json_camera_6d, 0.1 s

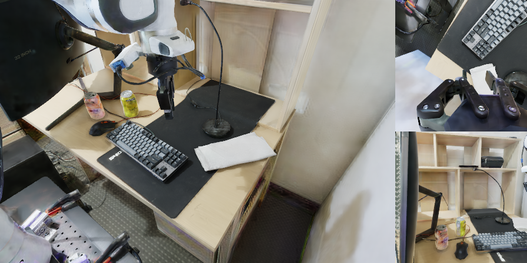R -79 -57 609, 5 81 58, 1 -58 81, 43. Camera 623, 0 -76 -65
{"arm": {"position": [-0.079, -0.057, 0.609], "rotation": [-0.999, 0.031, 0.038, 0.013, -0.583, 0.812], "gripper": 0.043}}

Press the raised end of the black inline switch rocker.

{"arm": {"position": [-0.076, -0.074, 0.649], "rotation": [-0.991, -0.039, 0.128, 0.125, -0.615, 0.778], "gripper": 0.042}}
